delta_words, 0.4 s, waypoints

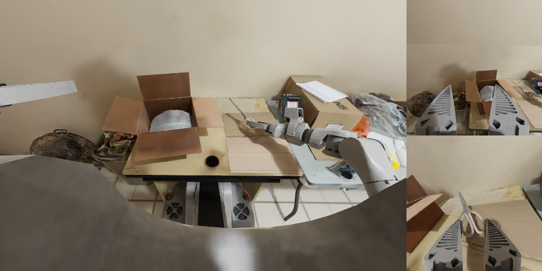R 255 487 565, -51 41 76, 85 37 37, 71. L -311 134 258, -1 35 94, 100 -2 1, 119. Base. Head 0 45. Camera 550, 0 71 70, 100 0 0

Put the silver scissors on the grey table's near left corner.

R right 119 down 3 near 97 tipnear 4 cw 12 tipright 7 close 41 L right 0 B500500500 E500499
